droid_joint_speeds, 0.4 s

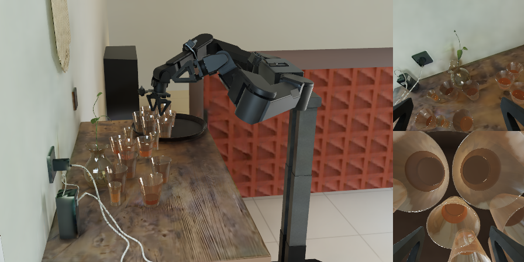R joints -102 47 112 -96 -101 -19 66, 490 -245 96, 15 7 -99, 46 -89 1, 75. L joints 104 -54 -82 135 48 61 -82, 424 225 358, 93 1 -36, -11 -95 -30, 99. Camera 506 1788 737, -9 -94 -34, -100 10 0

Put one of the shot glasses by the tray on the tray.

[-0.04, -0.58, -0.16, 0.06, -0.19, -0.42, 0.06, 0.39, 0.00, 0.00, 0.00, 0.00, 0.00, 0.00, 0.00, 0.01]
